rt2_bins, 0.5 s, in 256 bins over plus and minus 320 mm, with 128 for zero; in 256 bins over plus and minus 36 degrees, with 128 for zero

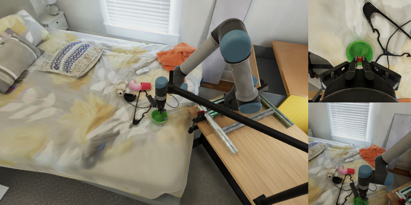R -152 518 82, 0 0 -100, 80 61 -1, 14. Camera -867 418 1056, 62 13 -77, 20 -98 0

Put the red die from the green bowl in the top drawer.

0 145 114 143 128 128 125 254
